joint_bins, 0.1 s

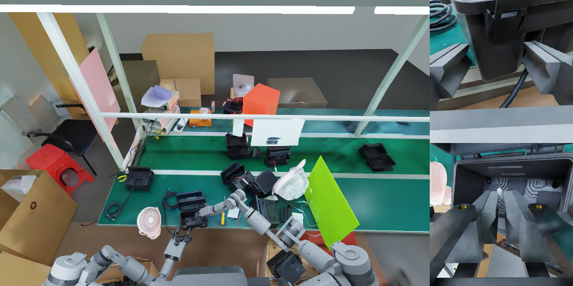R joints 142 -95 -115 -58 36 69 32, 481 75 113, 23 51 -83, 25 -85 -46, 6. L joints 57 79 26 -71 41 84 -137, 440 162 32, 91 -27 -32, -28 -96 0, 54. Camera -114 -7 1389, 69 -2 -73, -4 -100 0

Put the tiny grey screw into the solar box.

129 127 128 132 129 125 126 8 128 128 128 128 128 128 128 158
